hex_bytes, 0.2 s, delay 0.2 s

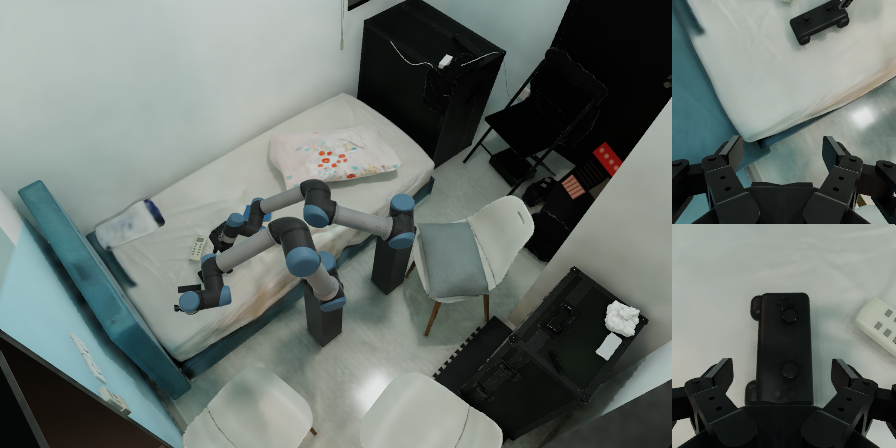R -587 2253 1267, -42 86 -28, -56 0 83, 85. L -600 1996 883, -21 92 32, 97 15 20, 70. Camera 2775, 1 83 55, 100 -1 0

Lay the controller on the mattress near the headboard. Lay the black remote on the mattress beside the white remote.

7FE8007FB8008008000008008008008008008002DC
